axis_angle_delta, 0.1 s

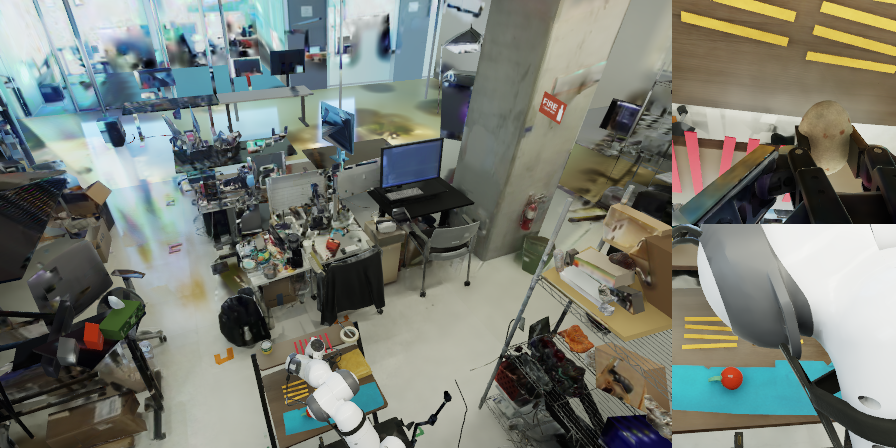R 715 112 197, 37 9 -92, -22 98 1, 30. Camera -528 370 2040, 77 -27 -57, -33 -95 0

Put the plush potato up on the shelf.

position: 3.1 2.3 0.2; rotation: -0.72 0.48 -0.50 0.9; gripper: 0.0
